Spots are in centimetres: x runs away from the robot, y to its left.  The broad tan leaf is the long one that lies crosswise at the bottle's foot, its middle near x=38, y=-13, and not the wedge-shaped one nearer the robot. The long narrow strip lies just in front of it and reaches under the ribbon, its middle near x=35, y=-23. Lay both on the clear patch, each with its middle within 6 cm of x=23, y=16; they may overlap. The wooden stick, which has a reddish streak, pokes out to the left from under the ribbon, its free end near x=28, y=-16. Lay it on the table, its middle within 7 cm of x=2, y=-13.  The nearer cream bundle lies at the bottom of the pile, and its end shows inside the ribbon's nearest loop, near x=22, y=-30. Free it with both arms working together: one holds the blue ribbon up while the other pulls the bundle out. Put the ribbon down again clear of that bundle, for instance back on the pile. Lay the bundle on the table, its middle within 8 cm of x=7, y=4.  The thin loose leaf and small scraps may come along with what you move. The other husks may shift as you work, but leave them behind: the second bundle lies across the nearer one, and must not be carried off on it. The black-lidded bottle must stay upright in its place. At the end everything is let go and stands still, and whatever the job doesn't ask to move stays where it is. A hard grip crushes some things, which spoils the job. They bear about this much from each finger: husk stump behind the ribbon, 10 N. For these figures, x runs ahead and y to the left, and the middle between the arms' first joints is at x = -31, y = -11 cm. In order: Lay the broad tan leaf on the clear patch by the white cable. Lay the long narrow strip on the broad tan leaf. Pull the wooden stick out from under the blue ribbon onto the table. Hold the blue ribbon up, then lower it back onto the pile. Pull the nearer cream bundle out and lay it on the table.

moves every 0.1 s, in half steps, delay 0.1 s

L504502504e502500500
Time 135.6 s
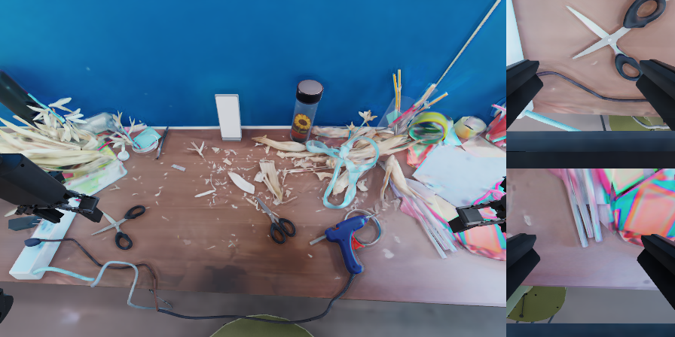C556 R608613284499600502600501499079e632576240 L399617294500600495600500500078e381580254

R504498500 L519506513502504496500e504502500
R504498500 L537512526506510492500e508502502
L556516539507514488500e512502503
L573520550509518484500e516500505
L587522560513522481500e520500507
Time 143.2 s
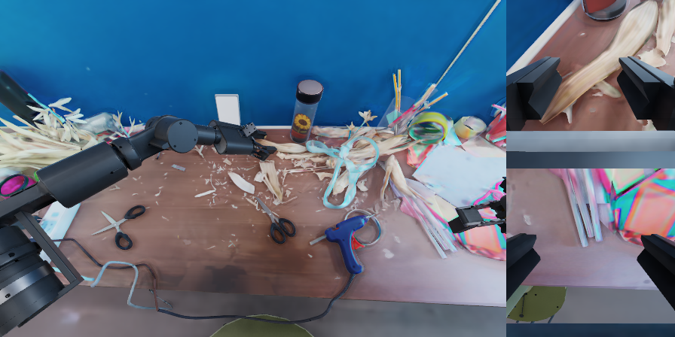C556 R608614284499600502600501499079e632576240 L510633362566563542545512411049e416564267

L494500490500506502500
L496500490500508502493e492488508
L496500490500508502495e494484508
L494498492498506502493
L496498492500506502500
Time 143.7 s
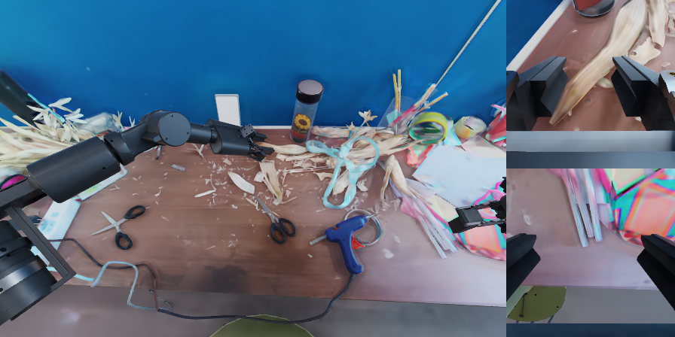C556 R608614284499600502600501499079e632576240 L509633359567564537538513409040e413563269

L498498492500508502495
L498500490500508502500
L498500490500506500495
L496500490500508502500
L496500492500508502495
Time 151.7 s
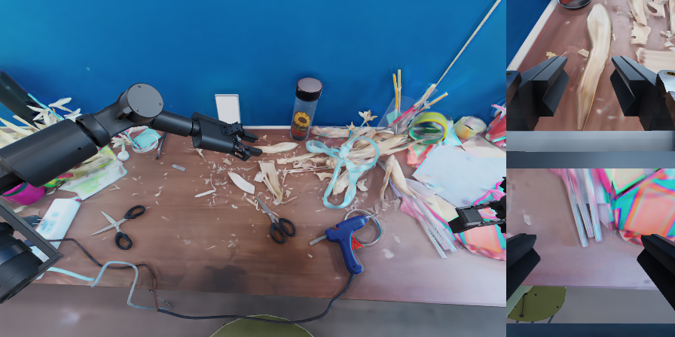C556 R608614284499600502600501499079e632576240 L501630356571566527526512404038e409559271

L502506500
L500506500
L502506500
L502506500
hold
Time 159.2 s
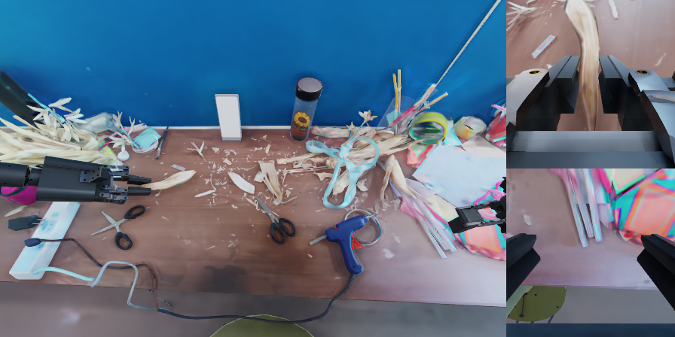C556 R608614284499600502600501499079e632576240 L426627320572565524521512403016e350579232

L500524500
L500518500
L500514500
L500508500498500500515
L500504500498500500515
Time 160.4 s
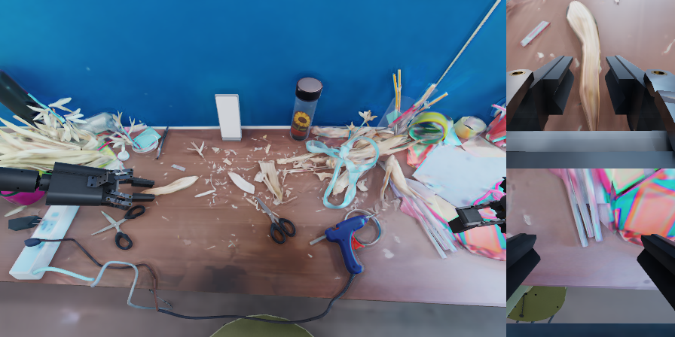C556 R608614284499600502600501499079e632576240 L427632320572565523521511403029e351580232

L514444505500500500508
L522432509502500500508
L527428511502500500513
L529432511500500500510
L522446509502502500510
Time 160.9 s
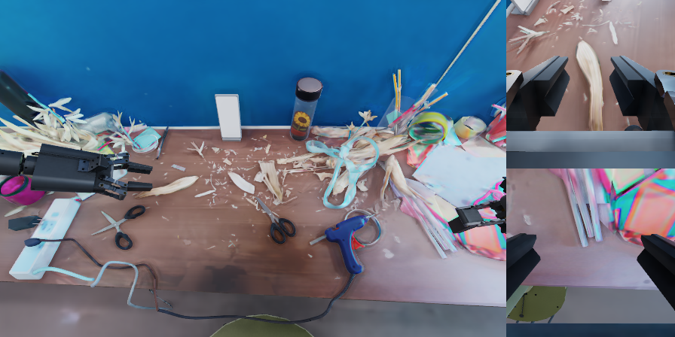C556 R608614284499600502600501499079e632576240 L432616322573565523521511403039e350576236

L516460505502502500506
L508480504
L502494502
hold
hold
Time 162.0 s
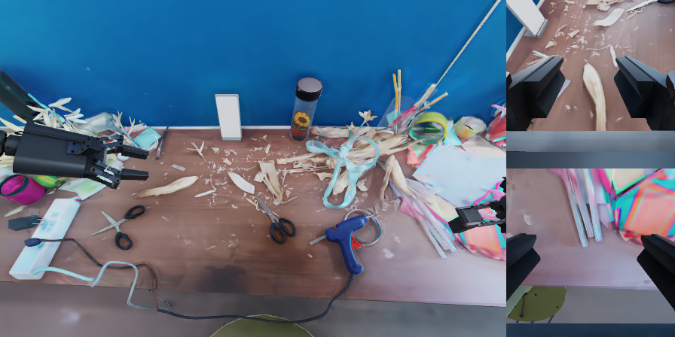C556 R608614284499600502600501499079e632576240 L435605323573565523520512403045e350572240

hold
hold
L504502508500498500500e504504502
L519514525498492496500e520514509
L540528546496488492500e543528518
L565540561496484490500e567538527
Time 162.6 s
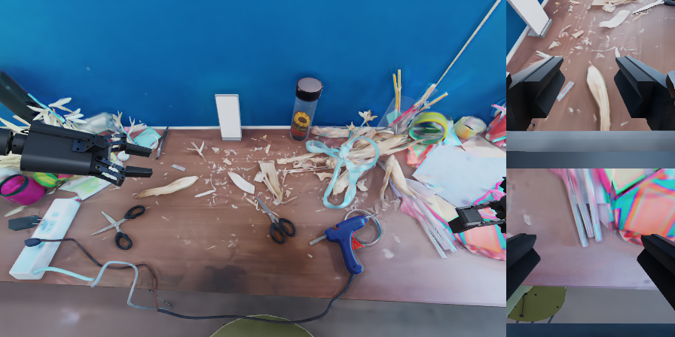C556 R608614284499600502600501499079e632576240 L437607327573564525524510404045e354573242

L588548570494480490500e588544530
L612554571494480490500e608544533
L635554565494482490500e624540532
L655552554494486490500e634532529
L670542540496488492500e641520523
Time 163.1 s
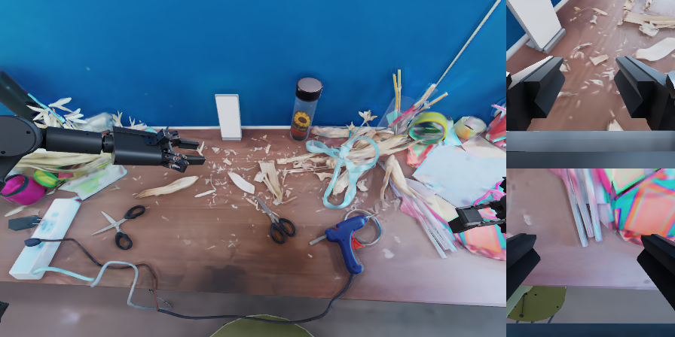C556 R608614284499600502600501499079e632576240 L465621344573560534541501409045e380584249

L679530523498492494500e641510515
L683514507500496496500e639498509
L678498493502498496500e628490502
L661486484506502496500e612484496
L635480481506502498500e590482496
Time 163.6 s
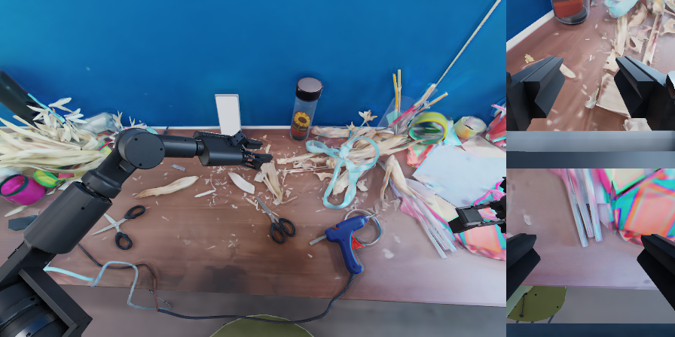C556 R608614284499600502600501499079e632576240 L510626347573557537546498411045e414585252

L601478483504502498500e566482495
L559484487e540488496
L522492495e516496497
L504500500
hold
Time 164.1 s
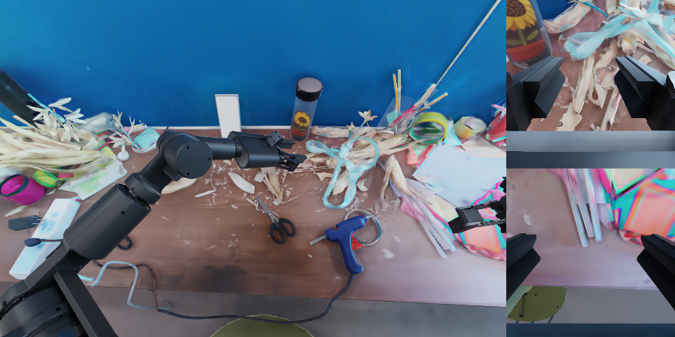C556 R608614284499600502600501499079e632576240 L529622344575555538545500411045e427582251

hold
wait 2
L504504504500496500494
L506506506500492500494
L508508506500492500487
L508512506500492500492e486502507
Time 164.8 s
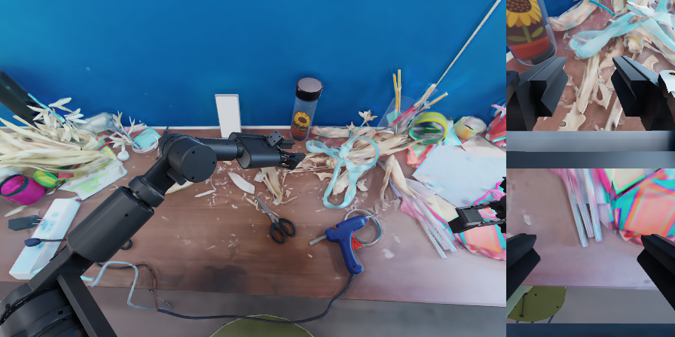C556 R608614284499600502600501499079e632576240 L529623346573555541549500413038e428582251

L512514507500494500494e479494517
L510518507
L508508508
L510508507
L512510507e487482523
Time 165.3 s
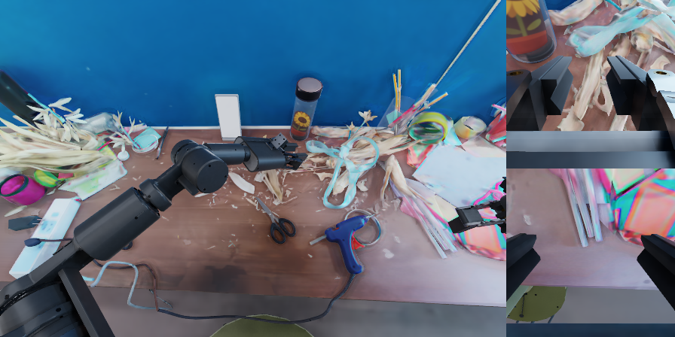C556 R608614284499600502600501499079e632576240 L532627347571555543552500415031e427580253

L510510507e483480525
L502506506
L504506504
L506508506
L508506506e493482518
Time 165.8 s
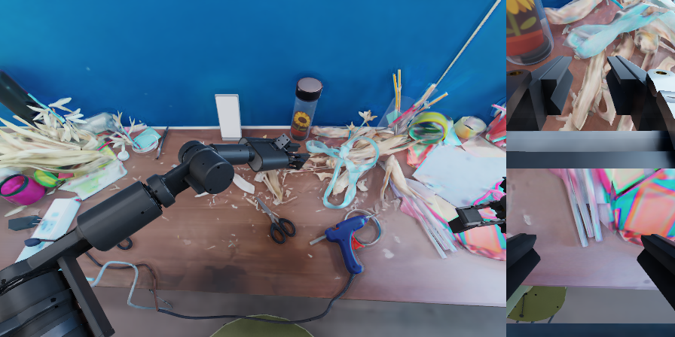C556 R608614284499600502600501499079e632576240 L534630349571555543552500415031e427576257

L508504504e489480521
L504504504
L502506504
L506506504
L506506502
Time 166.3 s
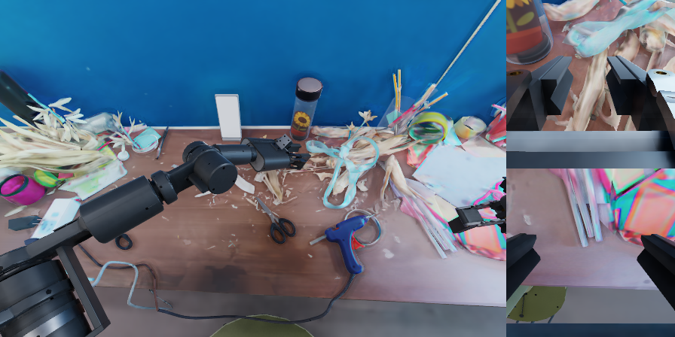C556 R608614284499600502600501499079e632576240 L535631350571555543552500415031e427573260

L504504502e496490508
L504504502e495490510
L502502502
L502504502
hold
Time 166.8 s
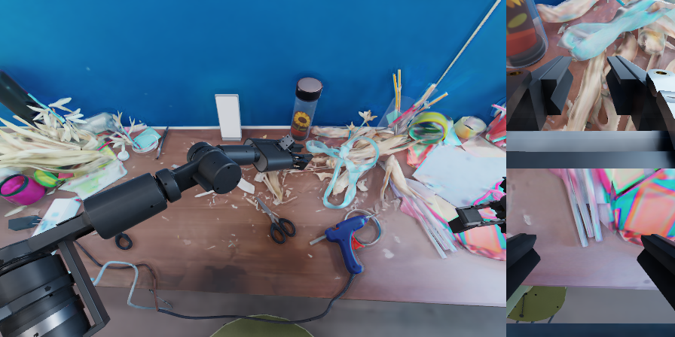C556 R608614284499600502600501499079e632576240 L536632350572555543552500414031e428570261

L500502502
L502502500
L502504500
L502504500
L504504502
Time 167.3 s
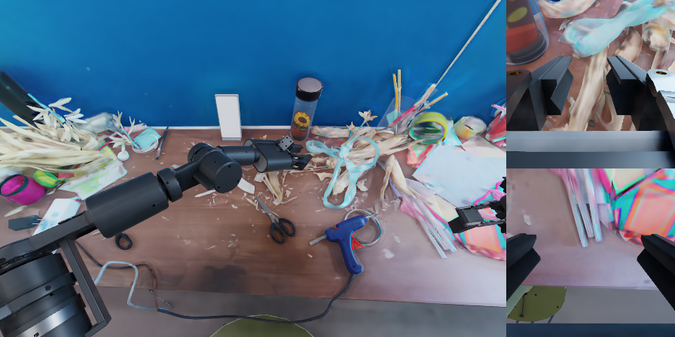C556 R608614284499600502600501499079e632576240 L537633351571555543552500415031e429569261

L504504502
L504504500
L502504500
hold
hold
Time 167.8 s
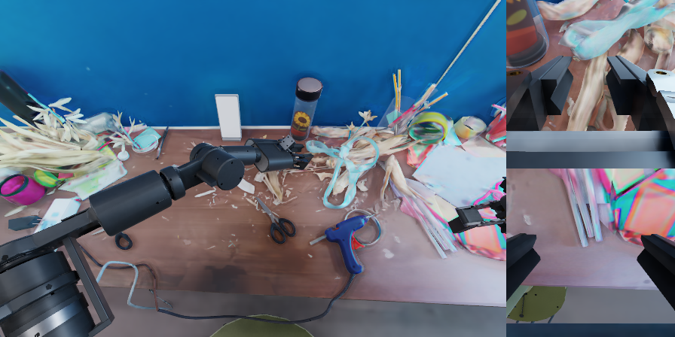C556 R608614284499600502600501499079e632576240 L537633351572554544552500414031e431568261

hold
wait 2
L502502498
L502506498
L500504500
L500500500
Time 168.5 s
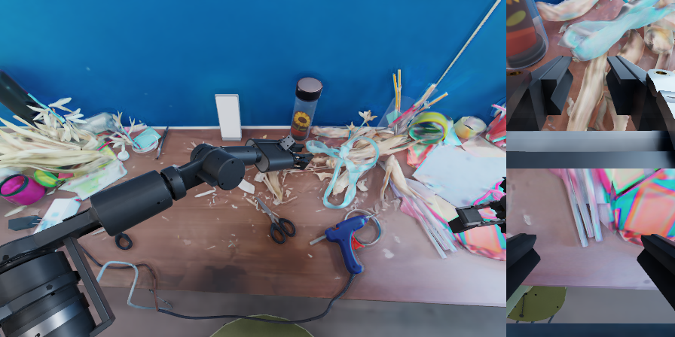C556 R608614284499600502600501499079e632576240 L538633351572554544552501414031e431568261

hold
hold
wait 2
L500500500500500500495
L500500500500500500495
L500500500500500500495
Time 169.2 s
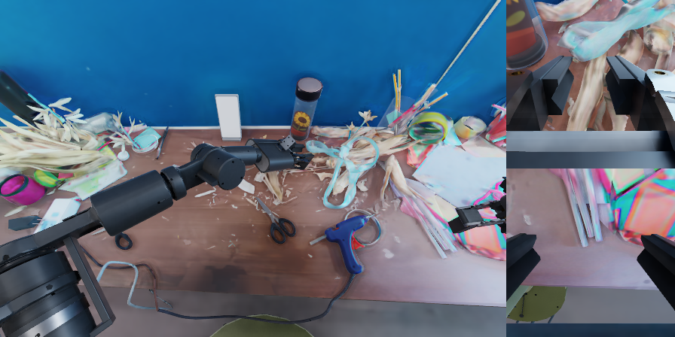C556 R608614284499600502600501499079e632576240 L538633351572554544552500414028e432568261

L500500500500500500495
L500500500500500500495
L500500500500500500495
L500500500500500500495
L500500500500500500495
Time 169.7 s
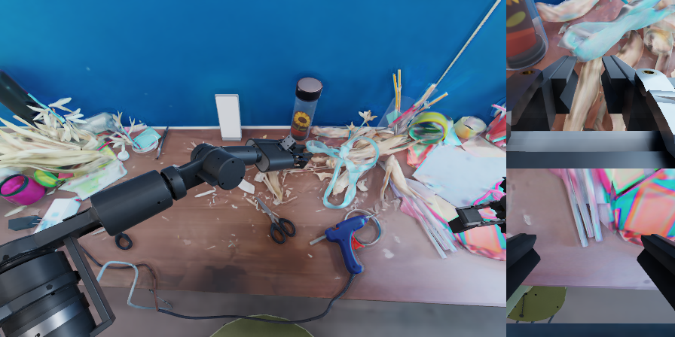C556 R608614284499600502600501499079e632576240 L538633351572554544552500414021e431568261

L500500500500500500495
L492496498500500500508
L482492497
L474492495
L476492495500502504500
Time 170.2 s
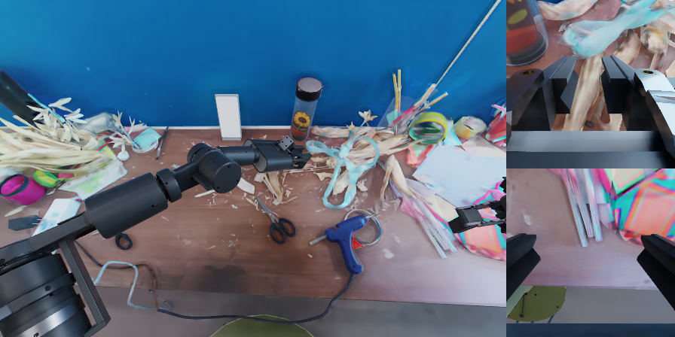C556 R608614284499600502600501499079e632576240 L536632350572554543552499415021e428570261

L474496495
L476492495498502504500
L474494495
L476492495498502504500
L474492495500504504500
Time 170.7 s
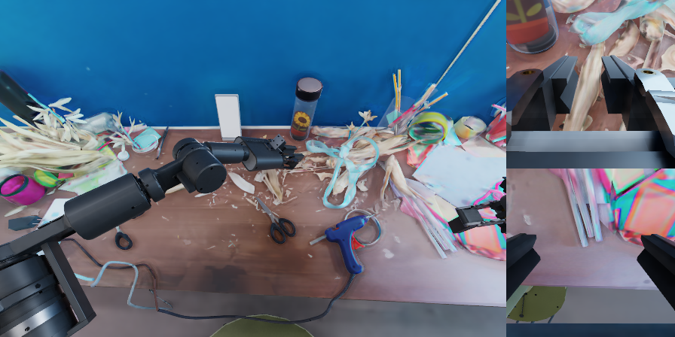C556 R608614284499600502600501499079e632576240 L529631348571558541551500414021e420573261

L474490495500504502500
L482494497
L484494497500504502500
L478490495
L482492499
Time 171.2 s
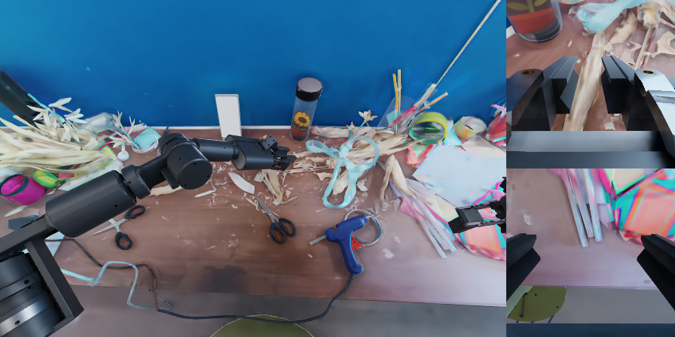C556 R608614284499600502600501499079e632576240 L524629347571559538548500412021e414574262

L482486497500504500500
L474480495500506502500
L462460494500508500500
L455444490502508498500
L460448494502506498500e460504498
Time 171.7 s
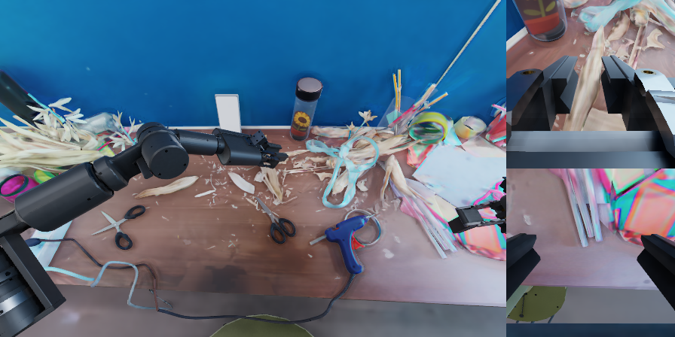C556 R608614284499600502600501499079e632576240 L516623345572560535543500410021e406573264

L468460494502506498500e472502497
L484480497
L494494500
hold
hold
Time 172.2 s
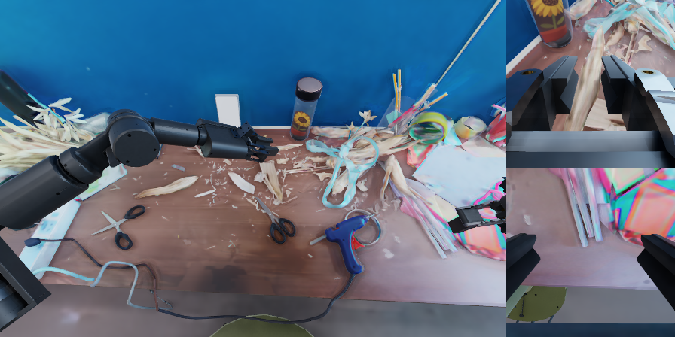C556 R608614284499600502600501499079e632576240 L511616344574559533541500409021e399574263

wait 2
L490504500498500500500e496502498
L458514502496498500500e481514489
L416526504492496498500e459526476
L380538500490498496500e442536463
L355538493492498496500e432540451
L339534484494498496500e423542442
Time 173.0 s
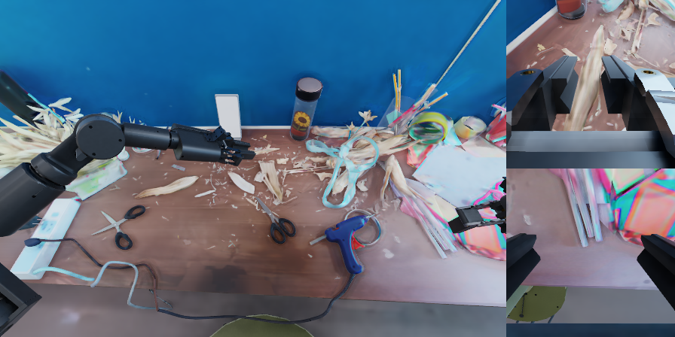C556 R608614284499600502600501499079e632576240 L491622344575559531541495409021e390579257

L331526476498500496500e423538436
L332514470504500496500e425532432
L348502465508502496500e433524433
L370496466508502498500e445516443
L403492473508502500500e460508456
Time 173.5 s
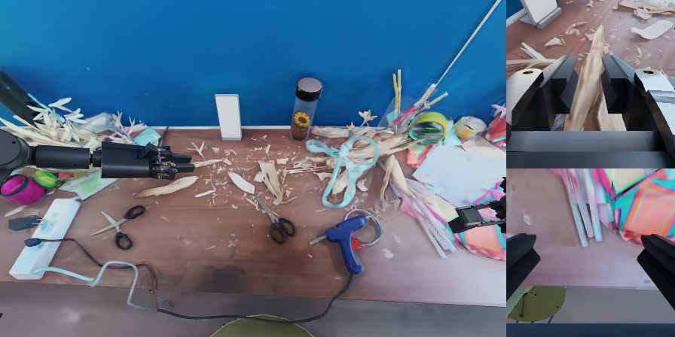C556 R608614284499600502600501499079e632576240 L449625337577555531540496408021e372587242

L443494481506502500500e475504473
L480498491e489502489
L496500498
hold
hold
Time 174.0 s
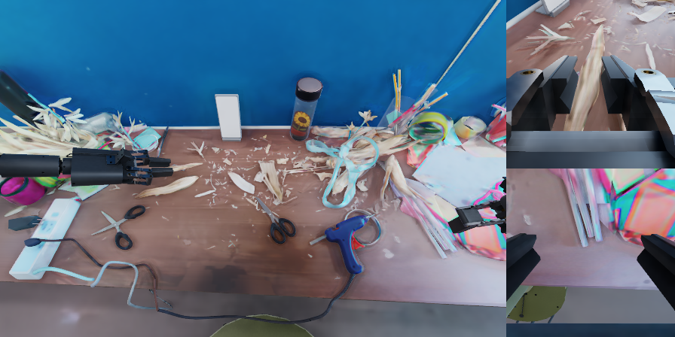C556 R608614284499600502600501499079e632576240 L439624334577554533539499408021e367588237

hold
L500510500
L500520500
L500524500
L500524500
L500524500
L500522500
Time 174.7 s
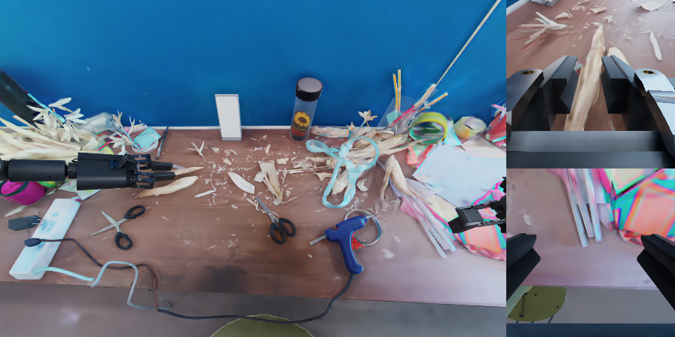C556 R608614284499600502600501499079e632576240 L438629334577554533539500408021e367589236

L500518500
L500514500
L500510500500500502514
L500502502500500502514
L500500500500500500512
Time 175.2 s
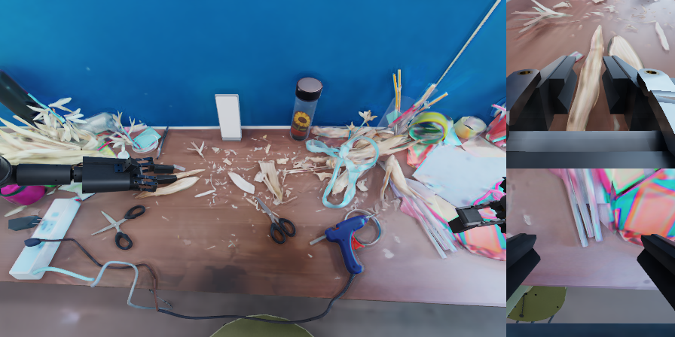C556 R608614284499600502600501499079e632576240 L438633334577555533539500408027e368589236

hold
hold
hold
hold
L502476500
L502454502
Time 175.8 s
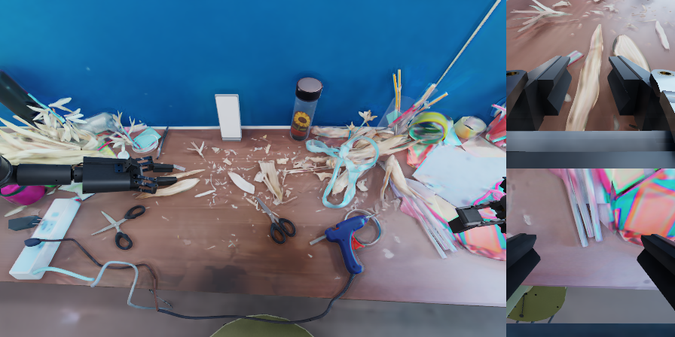C556 R608614284499600502600501499079e632576240 L439632334577555533539500408034e368589236

L514434505500500502495
L526420509500500502495
L524432509502500500495
L518448507
L510474504
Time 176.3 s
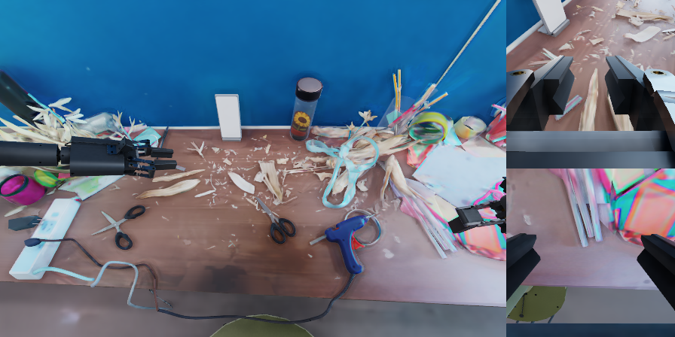C556 R608614284499600502600501499079e632576240 L444615336577554533540499408028e368586240

L502492502
hold
hold
R490502508500504502500e494500504
R466506534502512504500e473498517
R431508565502520508500e446494533
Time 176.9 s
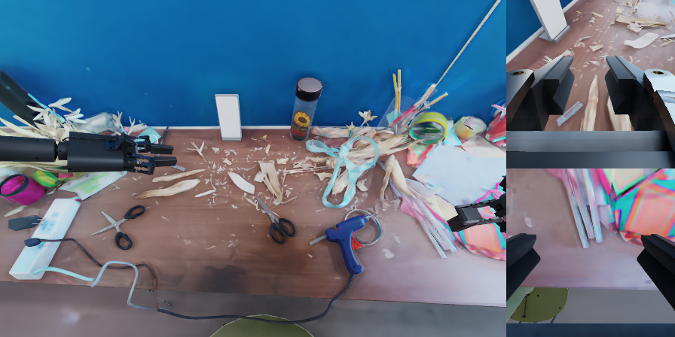C556 R607614285499600502600501495079e630576241 L445613336577554533539500408028e368585241

R400510587504526510500e420488546
R381510598504530506500e400480551
R369508599506532502500e388468552
R364504593508530496500e382460546
R370500583509524490500e382452538
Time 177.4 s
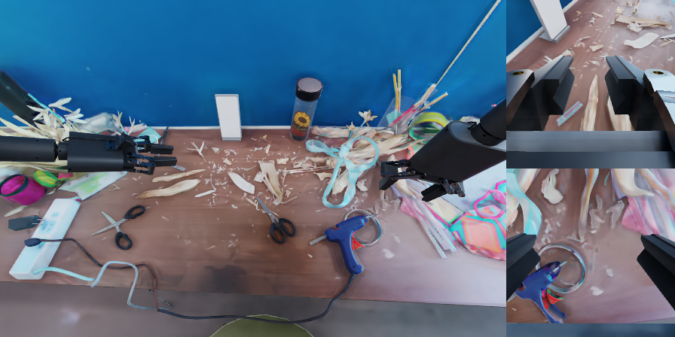C556 R579617309496600507594506468079e608571252 L445613336577554533539500408028e368585241

R383494570513518487500e391450527
R403488555515514487500e409454517
R428488540513510487500e428462508
R457490524510504492500e456476504
R484496509e484490501
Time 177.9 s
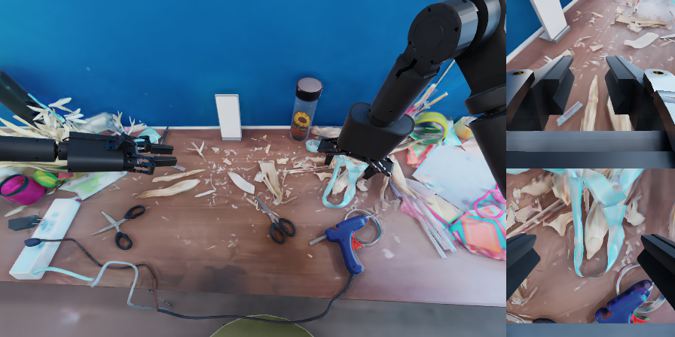C556 R554616323508598517589501454079e585561257 L445613336577554533539500408028e368585241

hold
hold
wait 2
L520504503498502498500e510500509
L573516512494504496500e536498530
L639526519490508495500e571492553
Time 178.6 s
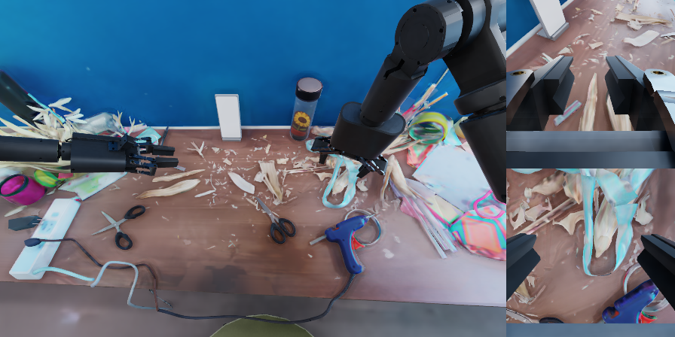C556 R552615324508598518589501455079e583560257 L448615337577555531539498408028e371585243

L695532516490512496500e602480571
L729528507492516500500e622466578
L734520494496518508500e632448576
L718508485505518514500e631436566
L681500481513518517500e619434548
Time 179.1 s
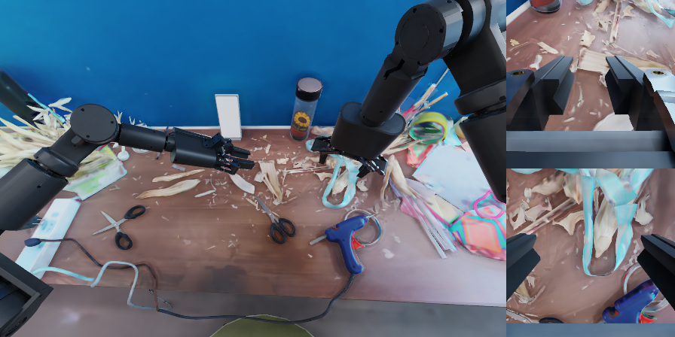C556 R552615324508598518589501455079e583560257 L500623338579559518527492404028e397577260

L633494485513514515500e594442531
L576492492510508509500e557462517
L528494499504502504500e520486505
L504500502
hold
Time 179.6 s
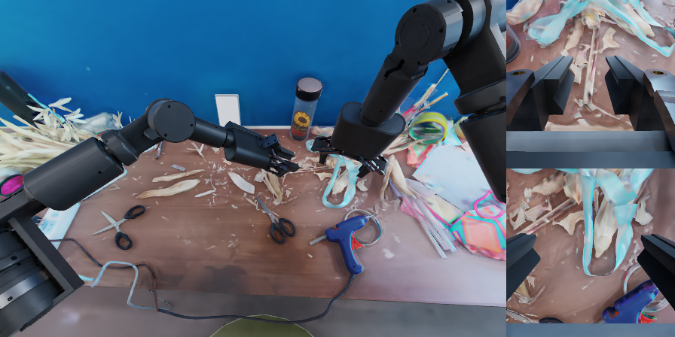C556 R552615324508598518589501455079e583560257 L525622335575564516519502402028e415566266

hold
hold
R502510506498502500495 L504508500
R505518512498502500495 L508516502502502500500
R505522514500502500493 L510518502
R505524514500502500493 L510518502500502498500
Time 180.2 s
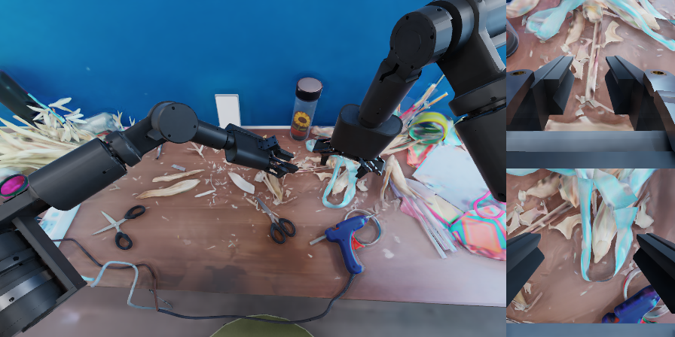C556 R553618325509598517589500454073e583559257 L525625335574565516519502402028e417566266

R505524512500502500493 L510520502
R504524510500502500493 L512520499e516480507
R504524506500500500493 L510518500500502500500e514478507
R502524504500500500493 L506514502
R500524502500500500493 L506514502
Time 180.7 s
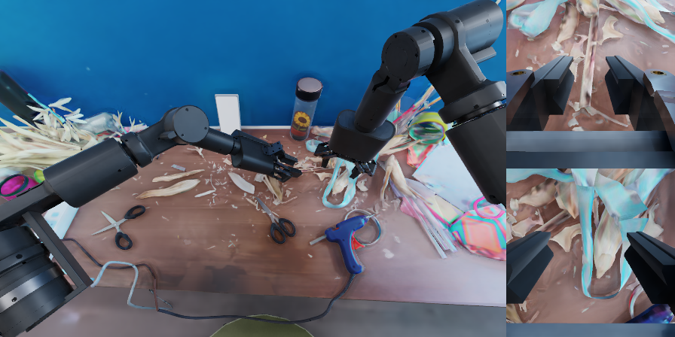C556 R554624328509598518588500452060e582560257 L528630335575564515517502402028e421563267

R500522502500500500493 L508514500
R500520500500500500493 L506512500
R500520500500500500493 L506512500
R500512500500500500493e508500502 L502508500500500500495e508486504
R500504500500500500493e510496504 L502500500500500500495e502488506
